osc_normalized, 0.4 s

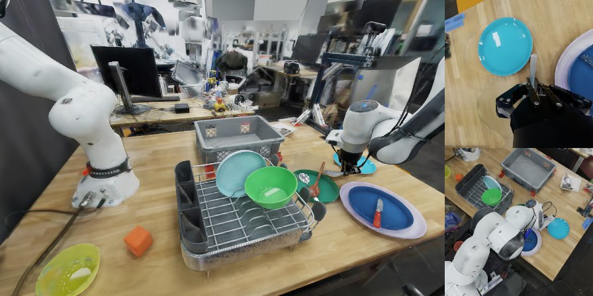R 598 -124 26, 10 -35 -93, -95 23 -19, 15. Camera 170 565 528, 81 -24 -54, -27 -96 2

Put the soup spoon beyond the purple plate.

[-0.002, 0.001, -0.001, 0.000, 0.000, 0.000, 0.99]
